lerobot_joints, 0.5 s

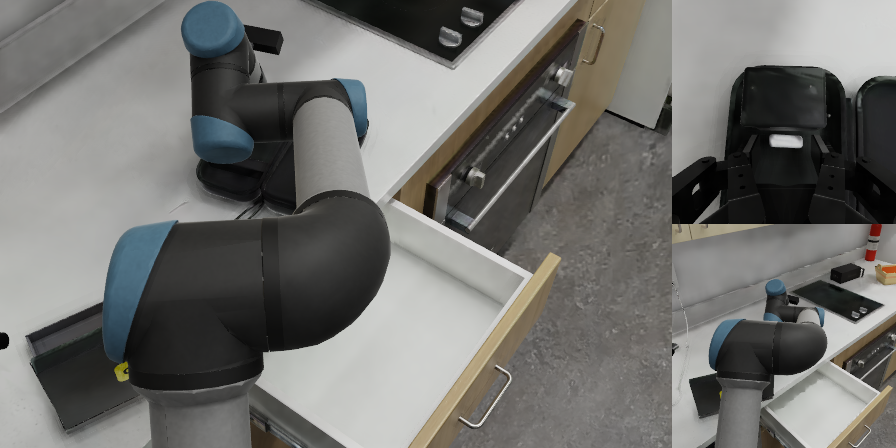R joints -177 -44 64 -134 -98 19, 858 140 39, 40 -13 -91, -31 -95 0, 46. Camera -118 38 952, 64 -1 -77, -2 -100 0
{"j1.pos": -177.3, "j2.pos": -43.7, "j3.pos": 64.4, "j4.pos": -134.4, "j5.pos": -98.2, "j6.pos": 18.9, "grip.pos": 54}

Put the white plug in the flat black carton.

{"j1.pos": -177.3, "j2.pos": -43.7, "j3.pos": 64.7, "j4.pos": -134.5, "j5.pos": -98.2, "j6.pos": 18.8, "grip.pos": 54}
